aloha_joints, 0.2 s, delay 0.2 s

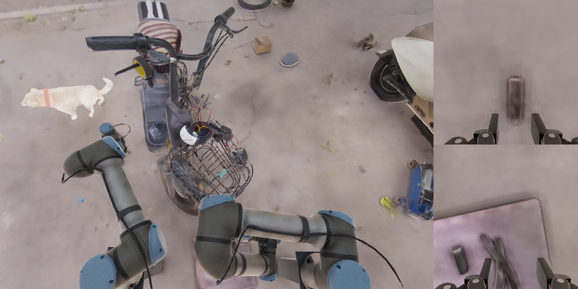R joints -5 -171 -136 36 95 88, 136 -108 136, -7 -1 -100, -5 -100 2, 48. L joints -57 -182 -52 -37 89 -84, 704 676 46, -1 0 -100, 89 45 0, 37. Camera 77 21 1467, 43 1 -90, 2 -100 0
[-0.995, -3.182, -0.901, -0.651, 1.553, -1.467, 0.42, -0.093, -2.977, -2.372, 0.633, 1.662, 1.532, 0.55]

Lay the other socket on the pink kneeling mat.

[-0.995, -3.182, -0.901, -0.651, 1.553, -1.467, 0.42, -0.523, -2.799, -2.444, 0.502, 1.770, 1.426, 0.55]
